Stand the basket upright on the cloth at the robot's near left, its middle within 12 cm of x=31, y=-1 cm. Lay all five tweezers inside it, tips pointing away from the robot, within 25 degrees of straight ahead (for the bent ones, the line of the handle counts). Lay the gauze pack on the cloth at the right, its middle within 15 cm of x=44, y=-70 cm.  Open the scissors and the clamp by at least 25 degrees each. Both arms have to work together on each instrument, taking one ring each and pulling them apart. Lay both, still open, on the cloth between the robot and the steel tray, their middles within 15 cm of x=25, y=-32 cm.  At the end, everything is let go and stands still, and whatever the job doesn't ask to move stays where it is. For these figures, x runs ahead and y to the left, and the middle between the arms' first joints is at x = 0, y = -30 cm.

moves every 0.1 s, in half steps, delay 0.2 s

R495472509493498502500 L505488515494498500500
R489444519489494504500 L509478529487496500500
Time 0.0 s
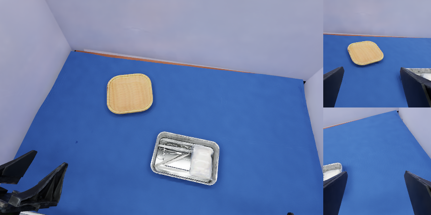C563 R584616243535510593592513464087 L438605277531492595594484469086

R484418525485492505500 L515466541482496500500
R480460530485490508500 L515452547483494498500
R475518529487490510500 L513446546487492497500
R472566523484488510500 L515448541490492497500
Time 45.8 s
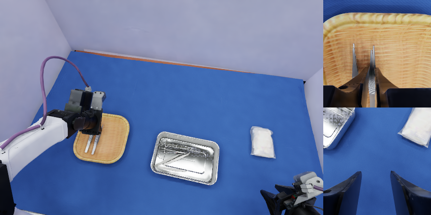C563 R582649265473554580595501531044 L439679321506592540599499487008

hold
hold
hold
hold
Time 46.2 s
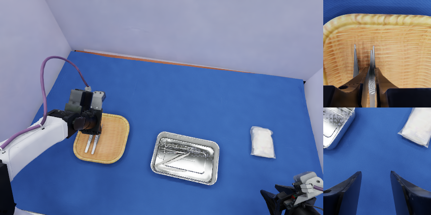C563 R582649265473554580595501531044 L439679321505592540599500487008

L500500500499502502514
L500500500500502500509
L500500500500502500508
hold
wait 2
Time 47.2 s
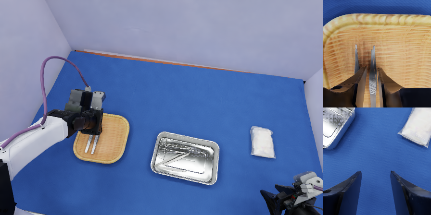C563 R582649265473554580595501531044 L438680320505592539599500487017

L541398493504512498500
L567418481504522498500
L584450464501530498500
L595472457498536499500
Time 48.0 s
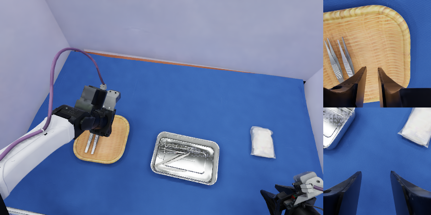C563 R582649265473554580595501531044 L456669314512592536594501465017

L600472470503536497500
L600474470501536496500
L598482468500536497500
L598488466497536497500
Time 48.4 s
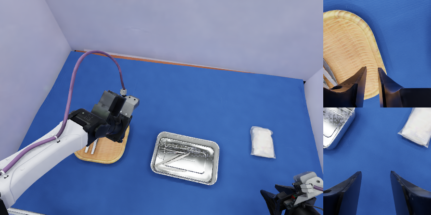C563 R582649265473554580595501531044 L470666309519591536586502449017

L598488463496536499500
L599486461497536497500
L599484461497536497500
L598486460497536497500
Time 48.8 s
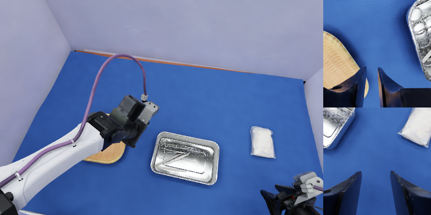C563 R582649265473554580595501531044 L481666306524592532577502437017

L599486458496536499500
L599488458496536499500
L597488457494538498500
L596488456494538498500
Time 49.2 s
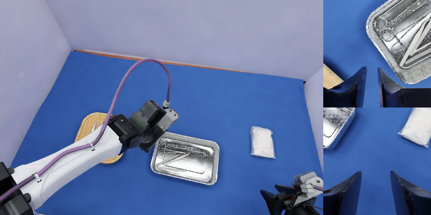C563 R582649265473554580595501531044 L497665300530592527564502423017

L594488454494538498500
L568488464496528499500
L561490463496526499500
L554492465494524500500
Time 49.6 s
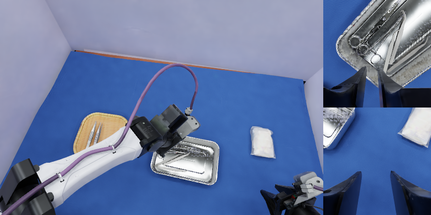C563 R582649265473554580595501531044 L509665296534591522551502414017

L557492467496526499500
L549494468496522499500
L533506471494516500500
L524510475496512499500
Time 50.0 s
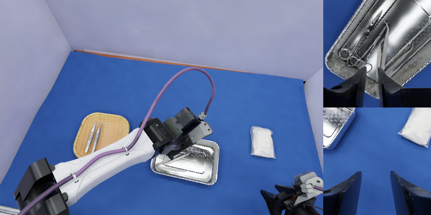C563 R582649265473554580595501531044 L515665294535592519544502410017

L521514481494508498500
L524514481495508496500
L525514480495508496500
L527516481497508495500
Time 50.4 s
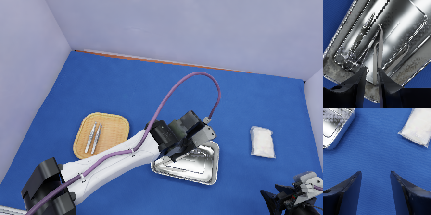C563 R582649265473554580595501531044 L516667293534592517541502409017

L525518480497508495500
L523518480495508496500
L518516479497508497500
L515512479496506499500
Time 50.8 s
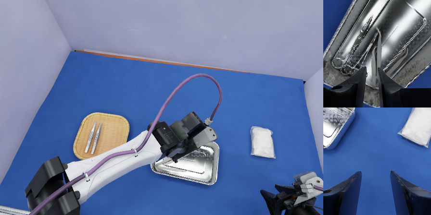C563 R582649265473554580595501531044 L517669293536592517540502408017

L515508479496506499500
L514506480496506499500
L513506482496504499500
L512504484497504497500
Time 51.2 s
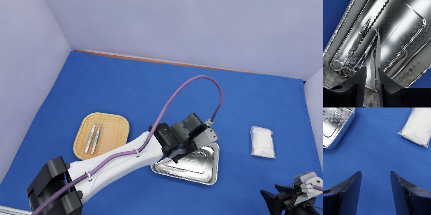C563 R582649265473554580595501531044 L518670293535592517540502408017

L509500489
L507498495
hold
hold
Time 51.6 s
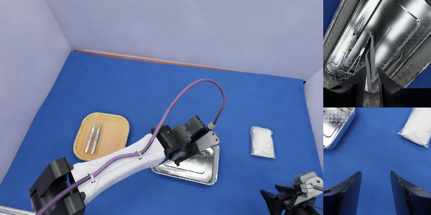C563 R582649265473554580595501531044 L519670291537592515537500407017

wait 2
L498518499
L500532494
L500534494
L503534497
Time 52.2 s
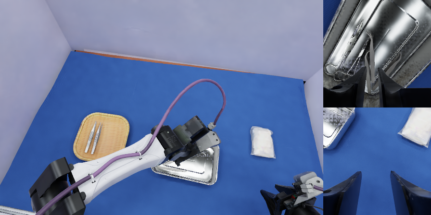C563 R582649265473554580595501531044 L519672290537592515537500407017

L506530502
L504532501
L502526501
L502524501
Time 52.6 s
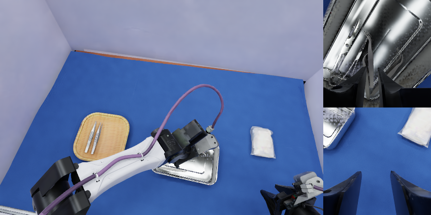C563 R582649265473554580595501531044 L519677290537592515537500407017

L502520501
L502524501
L500526500
L500528500
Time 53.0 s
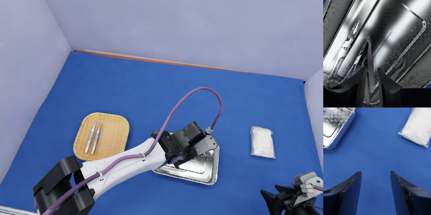C563 R582649265473554580595501531044 L520679290537592515537500407017

L500522500
L500514500
L500510500
L498510499
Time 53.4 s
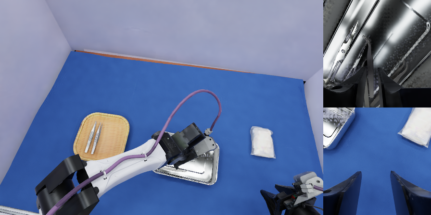C563 R582649265473554580595501531044 L520681290538591515537500407017

L497510497
L497510497
L497510497
L497508497
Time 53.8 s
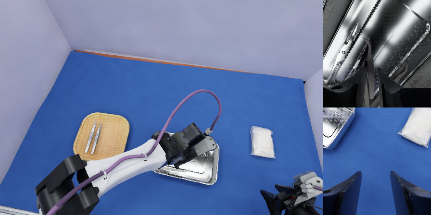C563 R582649265473554580595501531044 L520681290538591515537500407017

L497506497
L496506499
L497506497
L497506497
L496506499
L496504499
L496504499
L496504499
L496504499
L496504499
L497504497
L496504499
L496504499
L496504499
L497504497
L497502497
L496500499
L496502499499500502483
L497500497499500502483
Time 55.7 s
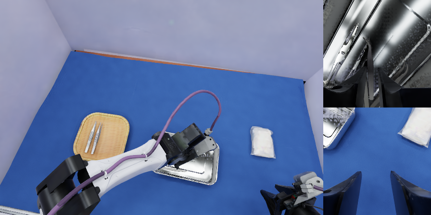C563 R582649265473554580595501531044 L520681290538591515538500407017

L497500495497500500490
L497500497
L497500497
L496500499
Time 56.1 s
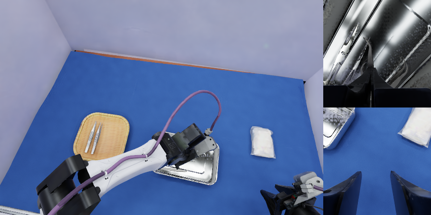C563 R582649265473554580595501531044 L520681290538591516538500407000

L504498495497500503500
L514498493495500506500
L522496490495500509500
L529494488495500509500
L533488486496502507500
L533482486496500507500
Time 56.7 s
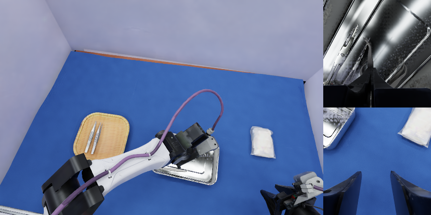C563 R582649265473554580595501531044 L522682290534593514538500407000

L525470490500500497500
L518458494503500487500
L513430498503500484500
L511402499503500484500
